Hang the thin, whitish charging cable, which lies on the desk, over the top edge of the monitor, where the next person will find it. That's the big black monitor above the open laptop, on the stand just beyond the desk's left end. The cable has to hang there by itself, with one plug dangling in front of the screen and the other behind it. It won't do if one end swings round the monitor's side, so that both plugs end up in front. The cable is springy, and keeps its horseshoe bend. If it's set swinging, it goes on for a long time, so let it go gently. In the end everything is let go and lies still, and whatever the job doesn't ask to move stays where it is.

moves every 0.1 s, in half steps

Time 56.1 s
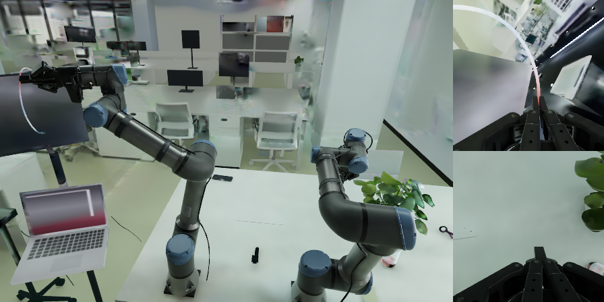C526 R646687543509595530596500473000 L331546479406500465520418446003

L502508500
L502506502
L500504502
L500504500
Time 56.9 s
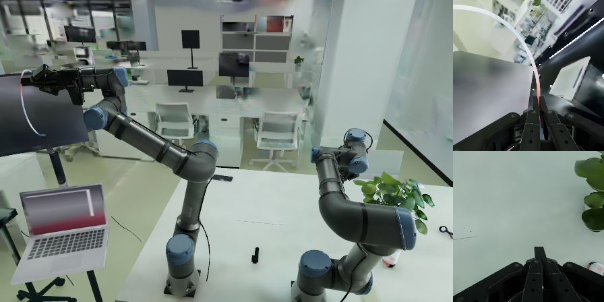C526 R646687543509595530596500473000 L331548479407499464521418447003

L500506500
L502504500
L502504500500498500497
hold
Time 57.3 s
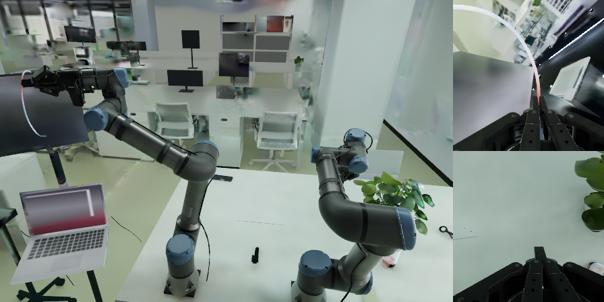C526 R646687543509595530596500473000 L332549479407499463522418447003

hold
hold
hold
L498500500500500500514
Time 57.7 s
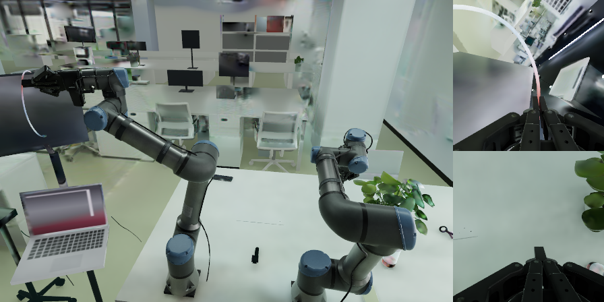C526 R646687543509595530596500473000 L332549479407499463522418447003

hold
hold
L502498500500500500489
L502498500500500500487
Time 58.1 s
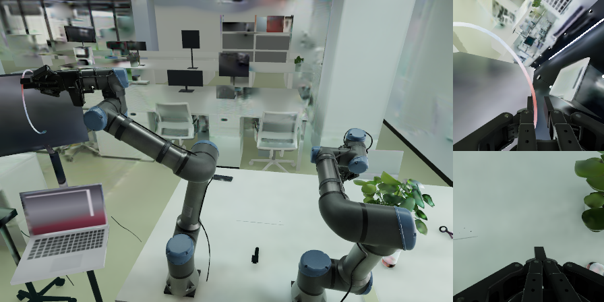C526 R646687543509595530596500473000 L332549479407500463522418447010

L502500500500500500488
hold
hold
hold
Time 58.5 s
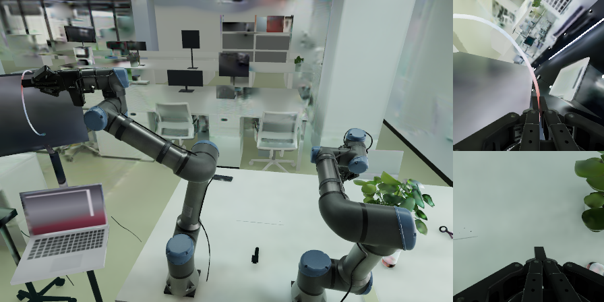C526 R646687543509595530596500473000 L332549479407499463522418447004

hold
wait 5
L500498500500500500514
L500498500500500500514
L500500500500500500524
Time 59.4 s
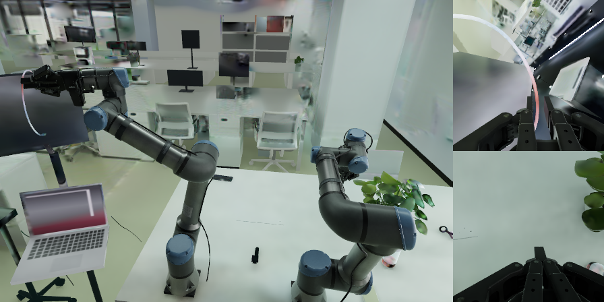C526 R646687543509595530596500473000 L332549479407499463522418447018

L500500502500500500512
L504500503500500500510
L508500503
L517494506
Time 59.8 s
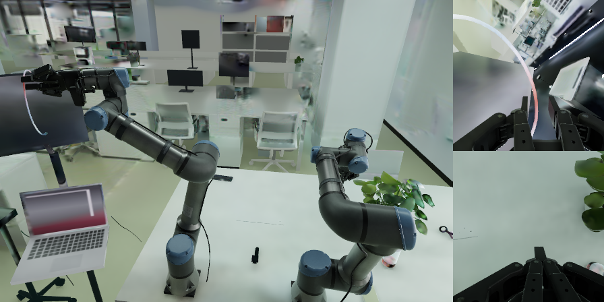C526 R646687543509595530596500473000 L333549479407499463522418447029

L521488509
L536474514
L546466510
L561452504503502494500
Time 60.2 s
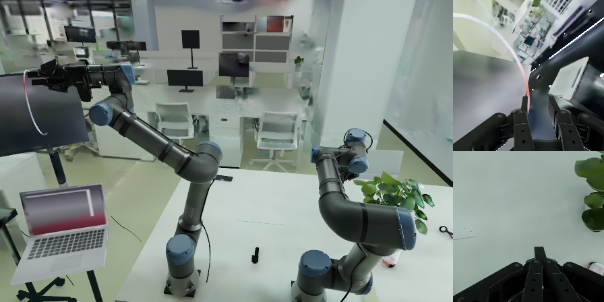C526 R646687543509595530596500473000 L339545481407500463521418447029

L566444498504506485500
L572436495509512475500
L568440494510514468500
L552452496510512470500
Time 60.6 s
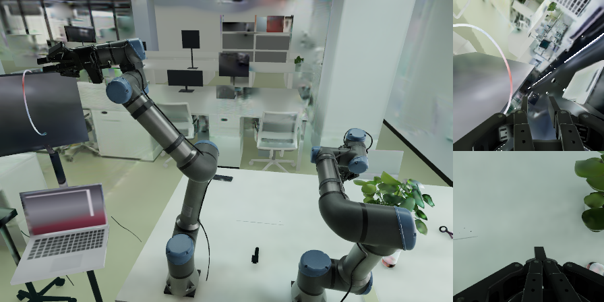C526 R646687543509595530596500473000 L351534480406516470505419442029

L534468496509510477500
L512486499504506487500
L506494499
hold
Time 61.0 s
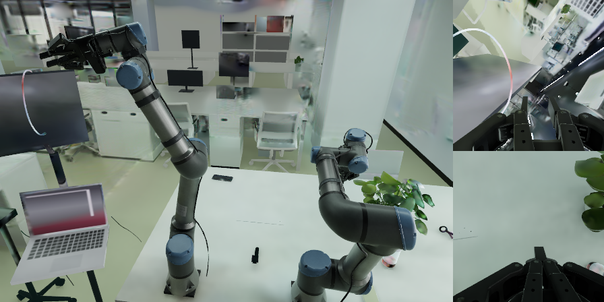C526 R646687543509595530596500473000 L354531480407524474496420440029

hold
hold
hold
hold
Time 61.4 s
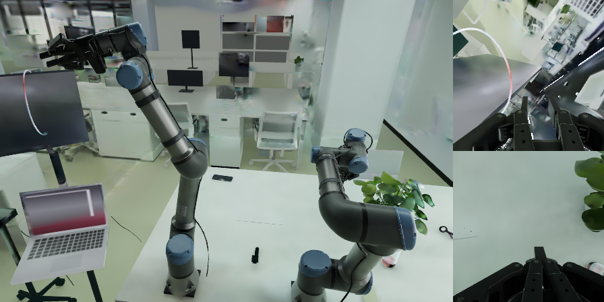C526 R646687543509595530596500473000 L354531480407524474496420440029

hold
hold
hold
hold
hold
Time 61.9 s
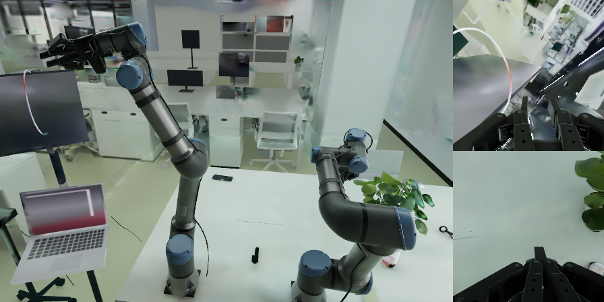C526 R646687543509595530596500473000 L354531480407524474496420440029

R500500500500500500540
R500500500500500500540
R500500500500500500540
R500500500500500500540
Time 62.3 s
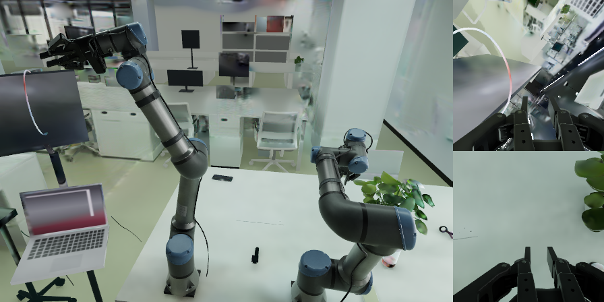C526 R646687543509595530596500473030 L354531480407524474496420440029

R500500500500500500540
R500500500500500500540
R500500500500500500540
R500500500500500500528
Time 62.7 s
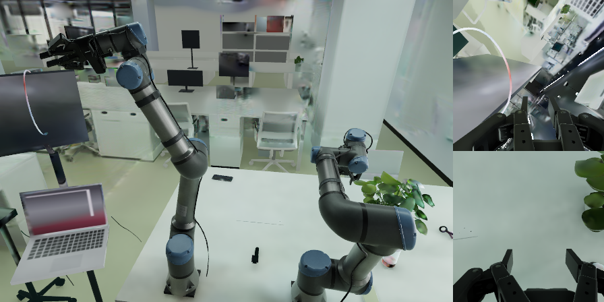C526 R646687543509595530596500473077 L354531480407524474496420440029

R500500500500500500516
hold
hold
hold
